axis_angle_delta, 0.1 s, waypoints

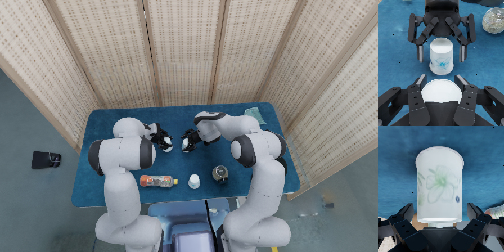R 536 51 63, -7 76 -64, -100 -10 0, 85. L 530 128 102, 8 -76 -64, -99 -11 0, 46. Camera -111 25 1256, 55 -1 -84, 0 -100 1

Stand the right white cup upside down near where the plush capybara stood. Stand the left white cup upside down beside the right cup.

right position: 0.0 -0.4 0.7; rotation: -0.70 0.70 -0.17 0.3; gripper: 8.5
left position: 0.1 -2.3 -1.1; rotation: 0.10 0.89 0.45 0.3; gripper: 4.6
